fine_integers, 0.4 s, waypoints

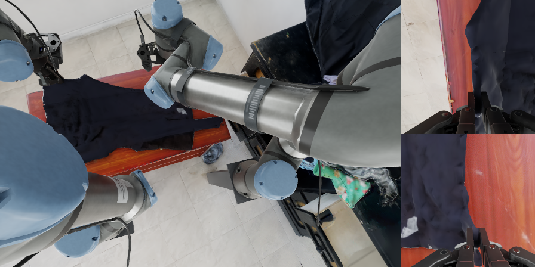R 455 -52 93, 0 0 -100, 100 -5 0, 9. L 500 340 125, -1 0 -100, -100 -2 1, 9. Camera 77 -1 769, 20 -16 -97, -23 -97 11
45452,-5172,9282,22724,21680,-62,916,49976,33983,12510,22370,-21995,-46,920

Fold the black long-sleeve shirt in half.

39850,-4074,15511,22631,21746,68,12,42074,35243,19491,21914,-22467,-35,33
